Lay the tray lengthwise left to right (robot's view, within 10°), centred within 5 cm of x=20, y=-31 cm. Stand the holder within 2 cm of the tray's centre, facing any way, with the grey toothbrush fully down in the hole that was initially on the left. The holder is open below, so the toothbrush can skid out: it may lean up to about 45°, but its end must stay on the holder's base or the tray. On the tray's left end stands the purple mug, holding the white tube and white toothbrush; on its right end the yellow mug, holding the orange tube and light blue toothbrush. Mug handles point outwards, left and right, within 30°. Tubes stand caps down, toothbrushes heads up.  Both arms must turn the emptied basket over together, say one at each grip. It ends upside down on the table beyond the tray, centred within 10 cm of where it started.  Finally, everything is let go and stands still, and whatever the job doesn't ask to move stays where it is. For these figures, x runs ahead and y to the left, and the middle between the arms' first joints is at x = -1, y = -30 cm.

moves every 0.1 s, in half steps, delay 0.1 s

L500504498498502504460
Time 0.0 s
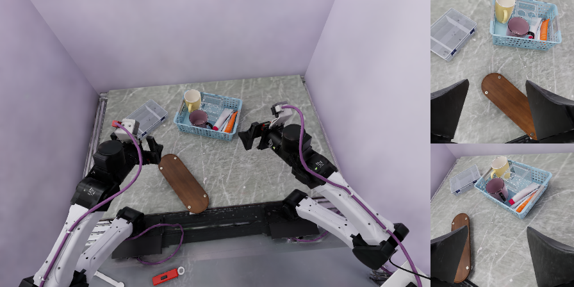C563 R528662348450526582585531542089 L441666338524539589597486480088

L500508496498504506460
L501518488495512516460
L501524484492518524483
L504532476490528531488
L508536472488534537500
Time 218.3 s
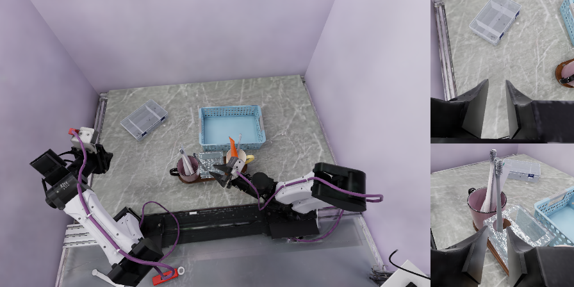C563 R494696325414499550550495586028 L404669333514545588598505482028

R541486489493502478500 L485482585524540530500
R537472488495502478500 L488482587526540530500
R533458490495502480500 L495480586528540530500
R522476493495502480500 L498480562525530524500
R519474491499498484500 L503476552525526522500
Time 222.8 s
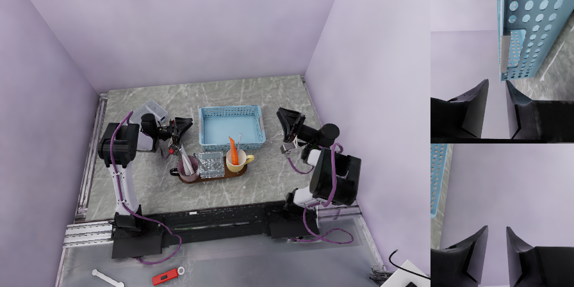C563 R558674374412496547495401484028 L472711387599506514494600497028

R504582524494504498500 L509508491
R502592524488502499500 L509510491
R499584520490502499500 L509510491
R499586520490502499500 L507512490
R499586520490502499500 L507512490496504500500
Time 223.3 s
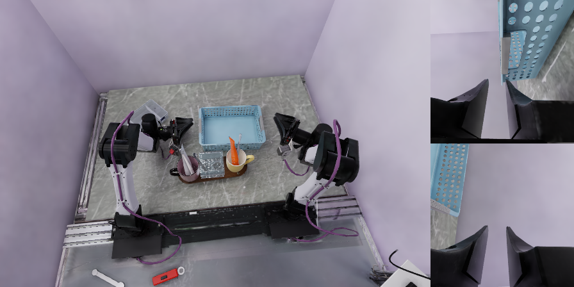C563 R558689378412499547495401489028 L472711387599506514494600500028

R499582520490502497500 L507512490496504500500
R499560516494502498500 L506512492
R501544516498500496500 L504510494
R501540518496498498500 L502506496
R501540518496498498500
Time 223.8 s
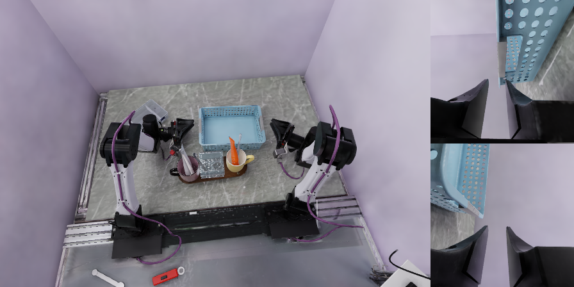C563 R558702381413502549495400495028 L473712386599506512494600498028

R499538514492498499500
R499536510492498501500
R499532508492498501500
R499524508494498502500
R499518508494498500500
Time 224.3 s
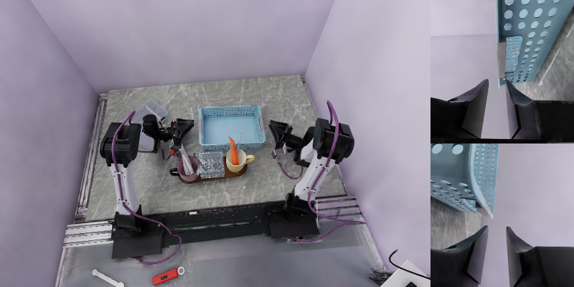C563 R558708382412504548494400498028 L473712386599506512495600498028

R499516508
R499520510494498502500
R499522508492498501500
R500520506492498501500
R500512504
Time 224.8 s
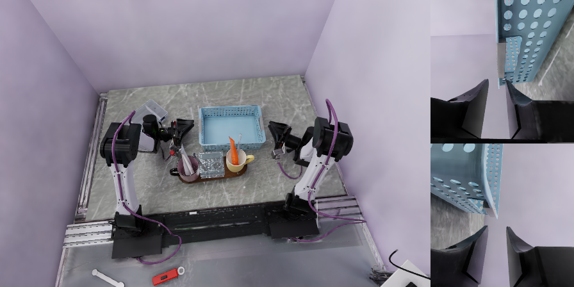C563 R558711383412505548494400499028 L473712386599506512495600498028

R500508504
R500508502
R500506504
R500506504
R500506502
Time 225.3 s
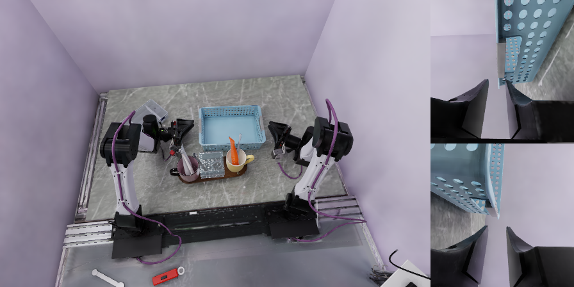C563 R558711383412505548494400500028 L473712386599506512495600498028

R498504500
hold
hold
hold
hold
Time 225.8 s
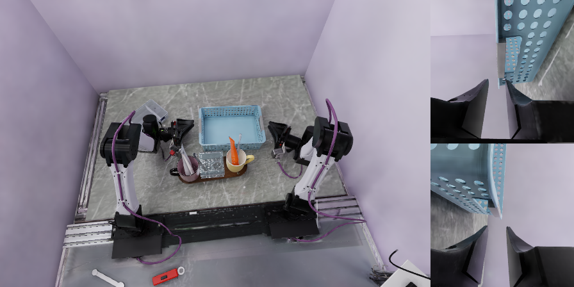C563 R558712384412506547494400502028 L473712386599506512495600498028

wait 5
R500496500
R500494502504502500500 L500498502
R498494506 L506498504500498500500
R493494510 L510500507
R489502513498504502500 L517500509
R487506517496506502500 L523502512500496500500
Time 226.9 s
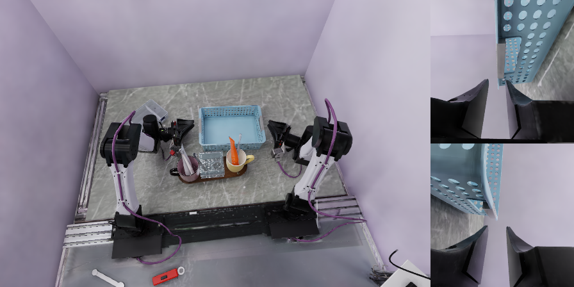C563 R557711384412505547494400499028 L474712386599506512495600497028

R481510523494510502500 L533502514502494500500
R478512527494510502500 L537502518502492500500
R486510523494510502500 L529498522504492500500
R490510523496510502500 L525494522504494500500
R495508520496510502500 L518490525506494500500
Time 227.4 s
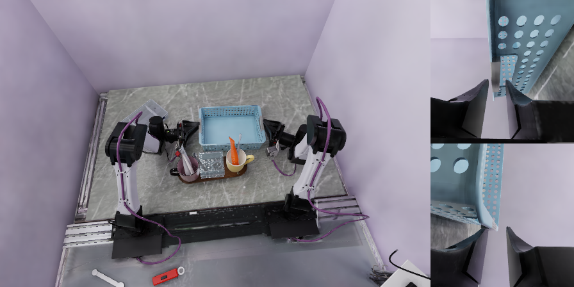C563 R551711386411505546494400500028 L480715384599507511494600494028

R491510517496508502500 L518488525508494499500
R489510515496506502500 L523490521508496499500
R495508514496506500500 L519492519506496498500
R495508512496506500500 L519490519506496498500
R493508510496504500500 L519484521508496499500
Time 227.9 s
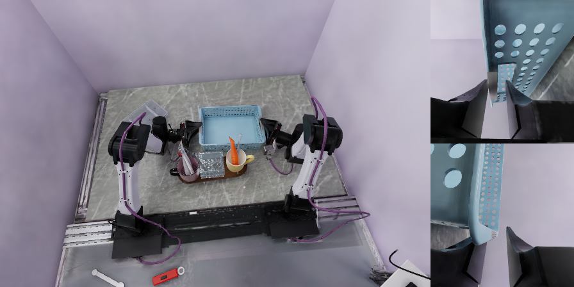C563 R548711388411505545494400499028 L483715385599507510494600494028

R495510510496504500500 L515484521508496499500
R499510510496506502500 L511486521508496499500
R505512508494508502500 L505488520508496499500
R508512506494508502500 L503488520508496499500
R508510506496508500500 L503486520508496499500
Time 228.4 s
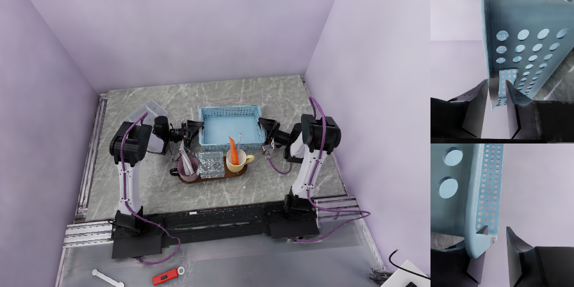C563 R546711388411505545494400499028 L485715385599507510494600494028

R508508506496506500500 L503486520508496499500
R506508504496506500500 L503488518508496499500
R504508502 L501492510
R504508500 L502498504
R502506498
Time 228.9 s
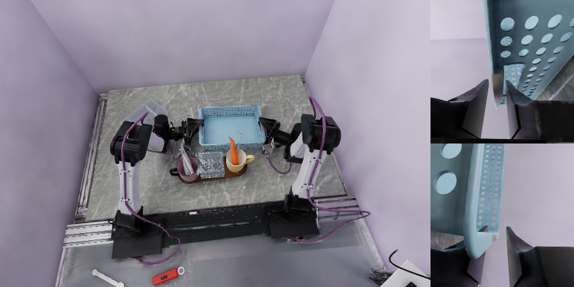C563 R547712389412505547494400500028 L485714387599506512494600498028

R500504498
hold
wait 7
R500502498498500502494 L500500498498500500494
R500500498500500502494 L500500500498500500494
R500500498500500500488 L500500500498500500488
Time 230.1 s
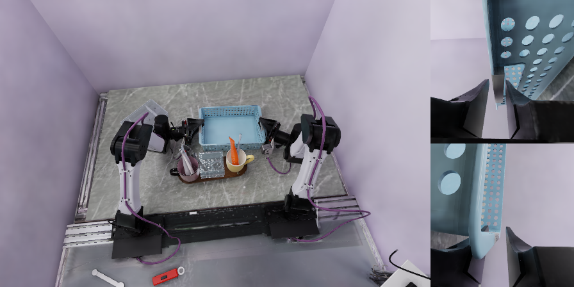C563 R547713389412506548494400502025 L485714387599506512494600498025

R500496500502500500488 L500500500500500500488
R500492500504498500489 L500500500500500500489
R500492502504498498492 L500500500500500500492
R500492502504498498494 L500500500500500500494
R500496502502500500495 L500500500500500500495
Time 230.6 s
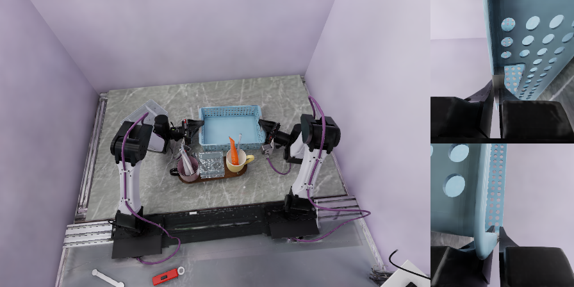C563 R547713389412506548495400502006 L485713387599506512494600498006

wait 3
R500502502496500500504 L500502500496500502504
R500504502494500502500 L498504500
R496504506486500503500 L496500502488498501500
R493504510478500505500 L492498503482498503500
R487496515463500510500 L486490507468496502500
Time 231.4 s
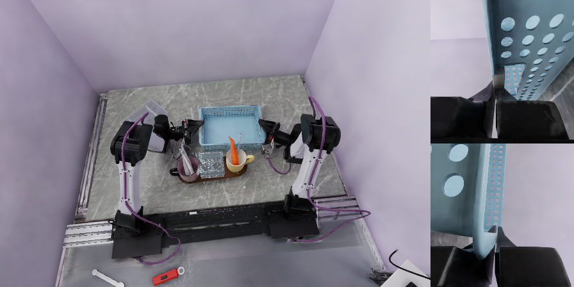C563 R547713389412506547495400502004 L485713388599506512495600498004

R481490521451500515500 L479482511456494501500
R474484524443500520500 L477478511448492501500
R472480526438500522500 L475476510442492500500
R470480526436500522500 L473476510440490500500
R470478524434500524500 L473476510438490500500
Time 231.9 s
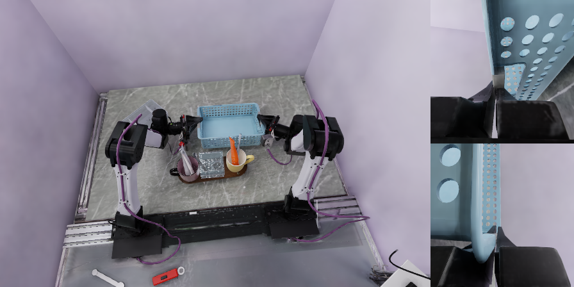C563 R545708394411509545502403522004 L483709390599508513495597478004

R469478522434502524500 L473476508436488498500
R471478518432502524500 L473476508436488498500
R471482514432502522500 L476480504436488498500
R473484512435502520500 L478484501436490500500
R473488508433500520500 L478486497434492500500
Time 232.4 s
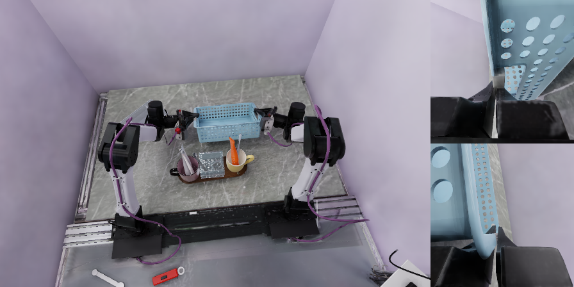C563 R541704400410512542512415552005 L480705394598512516498586448004

R472488506433498518500 L478488495432494500500
R472490506433496518504 L476490492432494500500
R470490502435496516500 L477494490432494500500
R470492500437494516500 L477496486432496500500
R472492500439494516500 L477496485434496500500
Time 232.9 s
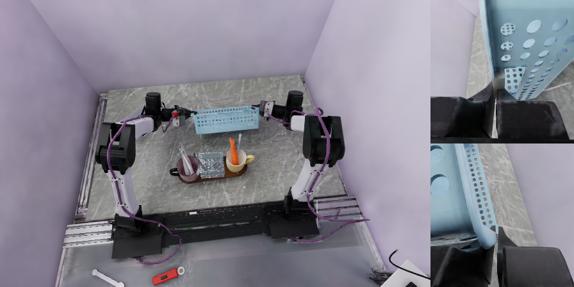C563 R539702403409519538519439577006 L477703396597517515500564423004

R474494504441494516500 L479498487436496500500
R476494504443494516500 L481504485438496498500
R478500503443494514500 L483516485436496498500
R478502501443496514500 L485524485434496498500
R478502501441496514500 L483526483432496500500
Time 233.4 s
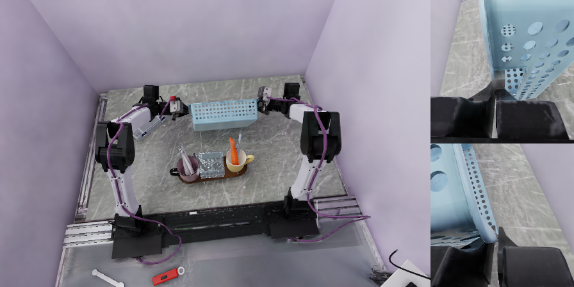C563 R536703406408525531522468592007 L475701397597523512504535406004

R478498501441498514500 L481526483430496500500
R476492502443498514500 L481520485432494500500
R478486503445498515500 L483516487436492500500
R480480507451500513500 L484508503444486498500
R479478513455502511504 L485500521450478497500
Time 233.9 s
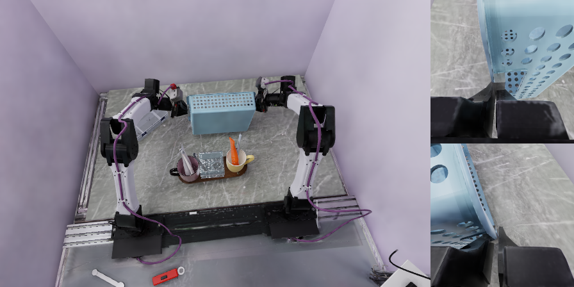C563 R534706408408531523525500597007 L473703399596528508507503400004

R481480509459504511500 L487502521454470497500
R484486505461506510500 L487504517456466499500
R486492499461506510500 L487510511458460499500
R484494499463506508500 L488506505458456499500
R484494501463508508500 L488496507462452502500
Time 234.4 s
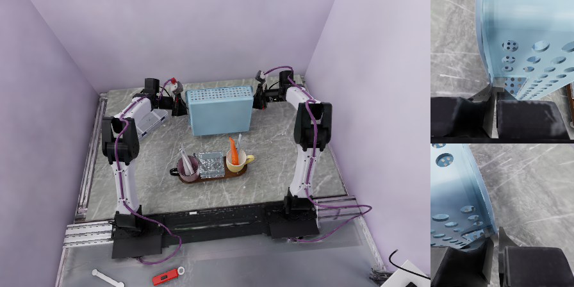C563 R534706409408534520529525592008 L472707400594530514522474406005

R488494505466510506500 L489478517468450502500
R490496505468510506500 L489472521472450500504
R492500507468512506500 L487476521474450498500
R494508506466512504500 L489482519474448498500
R494512506464514504500 L489484521476446496504
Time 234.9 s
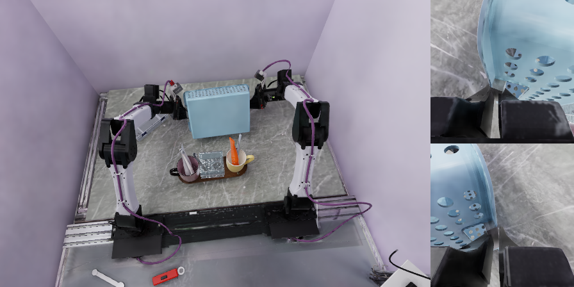C563 R533707408409537519535544583008 L471712399589537527544451425007

R494514508464514504500 L488482525480444497500
R494514508464514504500 L486480527482444497500
R493516510462516504500 L486478529486444495500
R493520510460518503500 L486478531488442495504
R494526508458520503500 L484480533492440495500
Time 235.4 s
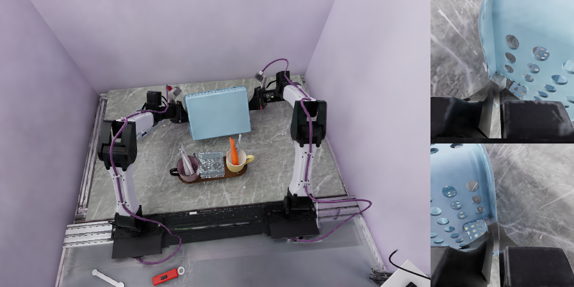C563 R533712408410541518541561567008 L470719399578546541562438452009

R494530508458520503500 L484480535494440496500
R493534510456522503500 L486480533496442494500
R493538514456522503500 L490482529497444490500
R493546516456524505500 L494486526495448484504
R493550518456524505500 L498488526495452480500
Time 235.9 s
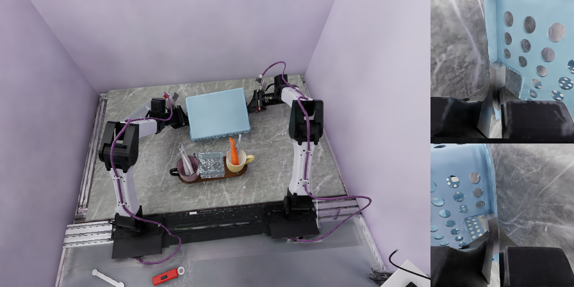C563 R532719408412545517547577542008 L469727398564555554572433483011

R493550516460524505500 L500488528498460476500
R495546518466522506500 L502486532500466476500
R497534516476516504500 L504480534505474478500
R497532514482512503500 L504484530507480480500
R497532508484510503500 L504486528509484483500
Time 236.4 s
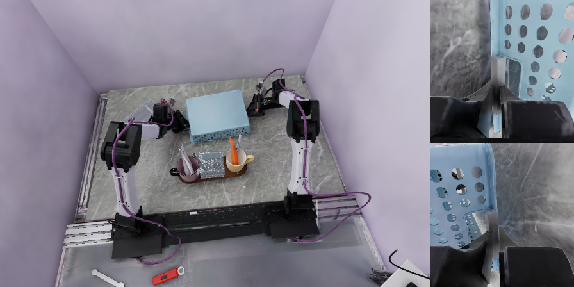C563 R532726408413546517549586517008 L468731397557558558569428505011

R496530506488508503500 L502492524507486484500
R496528506492504501500 L501498520507488486500
R494522504 L501498516507490490500
R494526502496502502500 L499504512505492490500
R492526501496500502500 L497510510505492492500
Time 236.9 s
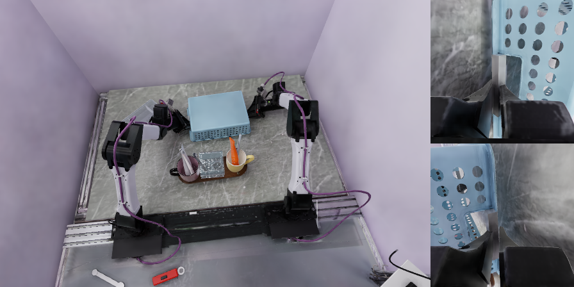C563 R533729409413547517548587507008 L469731399557555561564424510010

R492526501 L497512508504492494500
R492524499 L496514504502494496500
R490520501 L496514502
R490514501 L498514502
R490514501 L496514502
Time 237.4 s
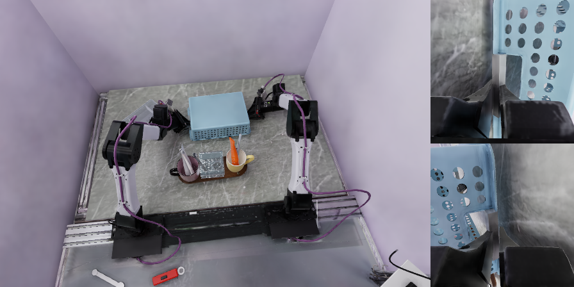C563 R533731408413547517548588502008 L469732400557554562561422512010

R490514501 L496514502
R490514501 L498514500
R490512499 L496514498
R490510499 L496514498
R492504499 L496514496
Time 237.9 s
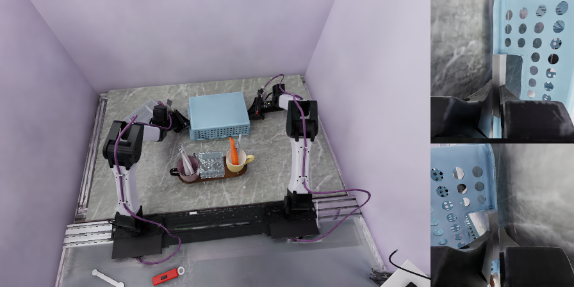C563 R533732409413547518548588503008 L469731401557551564559420511009

R492506497 L496512494
R492504497 L496514494
R492506497 L496514494
R492504497 L496512494
R492504495 L498512494
R494504496 L499512492
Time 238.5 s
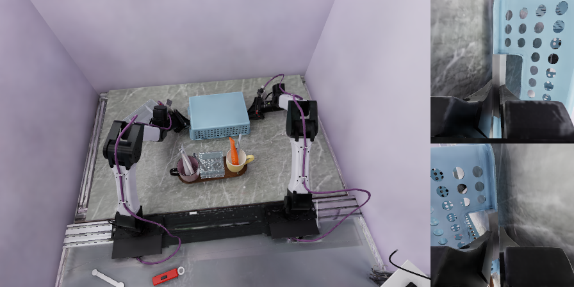C563 R533732409413546518548588504008 L469731401557551564559420510009

R494504496 L499512492
R494504496 L498512494
R494504496 L499512492
R494504496500498500514 L499512492498500504514
R494504496500500500507 L498512494498500504505
R496506496498500500505 L499512492
R508512501494506494500 L495520490494498506500
R522512501492508495500 L497516490494500504500
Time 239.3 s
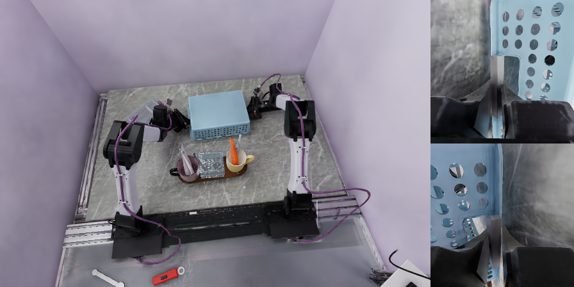C563 R529731408411544515545589510015 L469731402557550565559420509014

R526510504492510495500 L497516490494500504500
R526510504492510495500 L497516490494500504500
R526510502490508495500 L495514490494500504500
R528510498490508495500 L495514488494502504500
R532510494490506495500 L487514483494502504500
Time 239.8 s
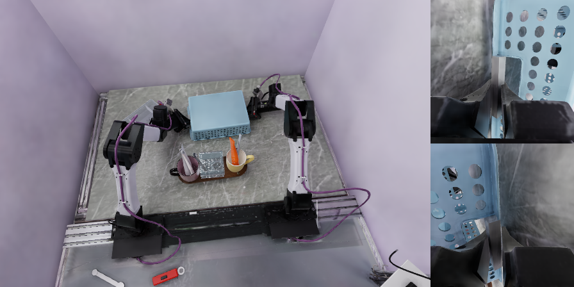C563 R529731408411544515545589509014 L469731402557550565559420509013

R539508492490504497500 L477514481494502504500
R552506495492502497500 L466512474494504502500
R560504498494502498500 L456510465492504501500
R570502504 L443508456490504501500
R576498509500502494500 L431508450486502503500
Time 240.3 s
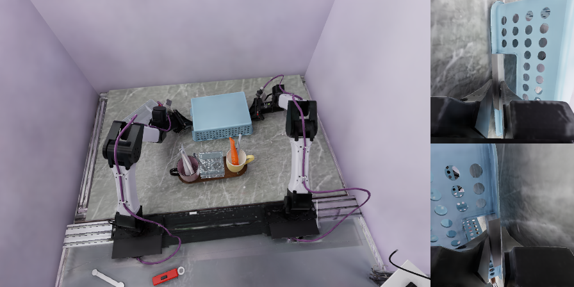C563 R533732407411544513544590503013 L468731401559548565560420505013

R573480511500502494500 L429498445482500503500
R569460510500502494500 L431490444478500503500
R562428504 L439462444478500501500
R552398499506498498500 L449434449480500499500
R543362487510498505500 L459392457488500497500
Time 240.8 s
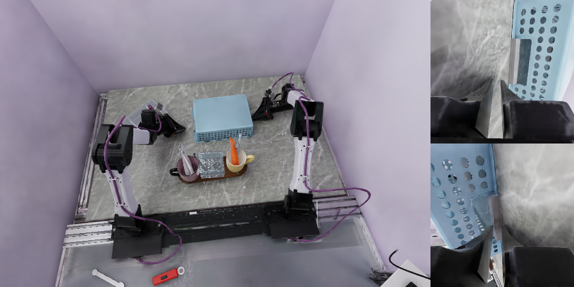C563 R545731407414549512549587498014 L457731393556555561562422513013

R535334478512498507500 L468350472
R523350481514500507500 L480352493512502493500
R520346493520502507500 L487346515525502492500
R518356507528502506500 L490350531533502490500
R511382509524502506500 L494370536531502490500
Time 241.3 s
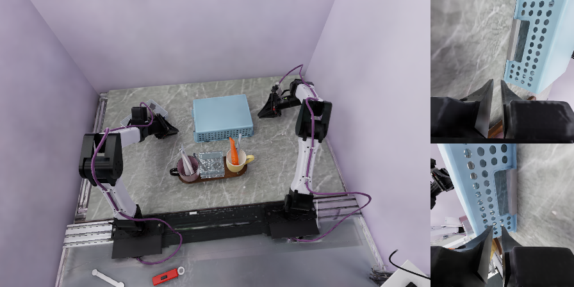C563 R550719403414550511550587497014 L451722385554563555564426522013

R509400511522502507500 L494376538533502490500
R507410512520502507500 L498384538533502490500
R505412514520502507500 L500392536531502490500
R507412516522502507500 L500396536531502490500
R507414516522502507500 L500394538531502490500
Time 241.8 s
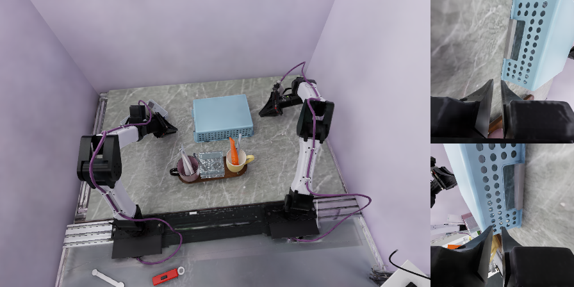C563 R551716402414550511550587498014 L450719385553563556564426522013

R505418516522502507500 L500400534529502490500
R501432510518502507500 L502422526523504489500
R496454506510500507500 L505456512514504493500
R492482501504500506500 L506490504504502494500
R494506500 L504508498
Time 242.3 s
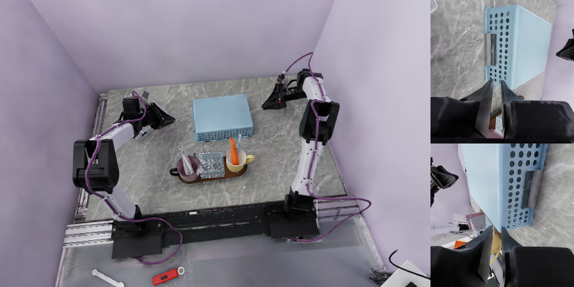C563 R552704405414547517549587507014 L450705390557553564561422510013

R494516498 L502512498
R496518496494500502500 L500514498
R496518496494500502500 L500516496
R498518496494500500500 L500516496
R500516498 L500516496
